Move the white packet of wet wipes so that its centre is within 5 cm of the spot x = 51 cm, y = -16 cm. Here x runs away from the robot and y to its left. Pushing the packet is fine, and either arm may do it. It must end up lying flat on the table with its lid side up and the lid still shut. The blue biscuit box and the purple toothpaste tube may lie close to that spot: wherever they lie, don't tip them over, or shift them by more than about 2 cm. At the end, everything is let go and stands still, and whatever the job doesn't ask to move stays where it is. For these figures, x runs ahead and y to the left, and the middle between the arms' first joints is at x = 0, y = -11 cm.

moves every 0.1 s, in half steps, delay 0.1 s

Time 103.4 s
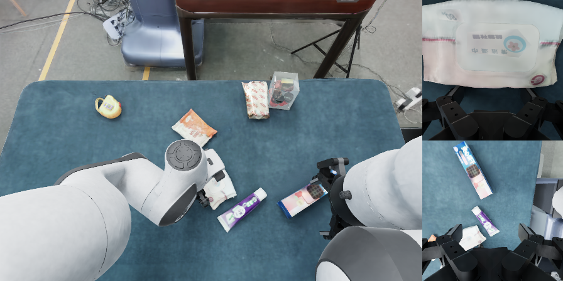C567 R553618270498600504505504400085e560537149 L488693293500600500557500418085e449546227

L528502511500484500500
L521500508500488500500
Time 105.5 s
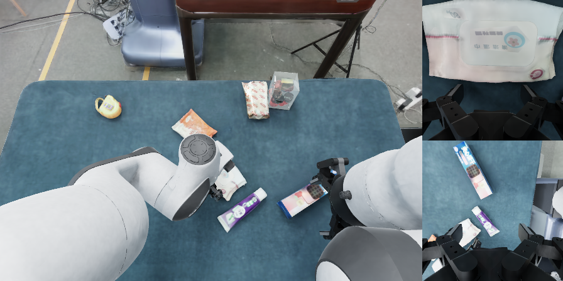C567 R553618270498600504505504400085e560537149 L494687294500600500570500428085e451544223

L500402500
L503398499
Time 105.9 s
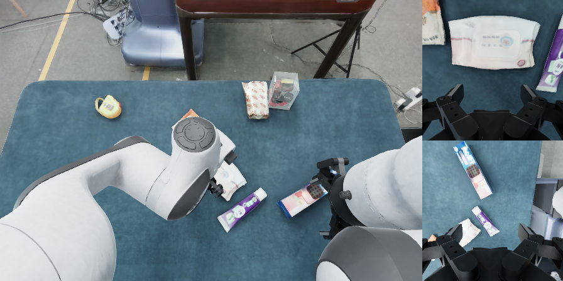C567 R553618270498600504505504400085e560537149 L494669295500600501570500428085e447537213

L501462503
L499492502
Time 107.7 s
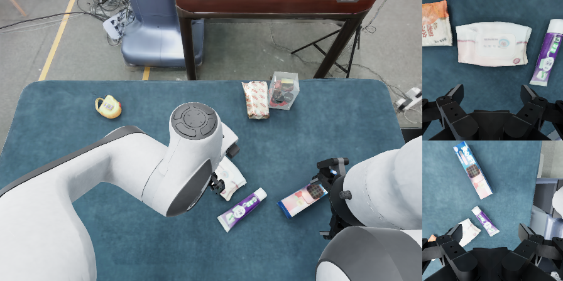C567 R553618270498600504505504400085e560537149 L494662295500600500569500428085e446535208

hold
hold
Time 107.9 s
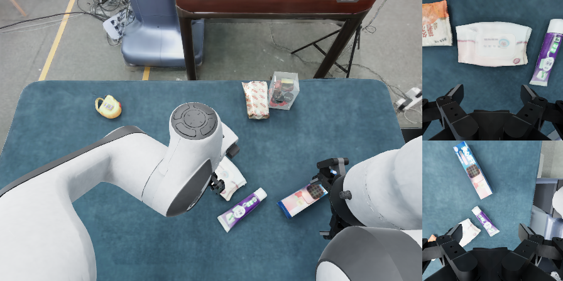C567 R553618270498600504505504400085e560537149 L494662295500600500569500428085e446535208

done
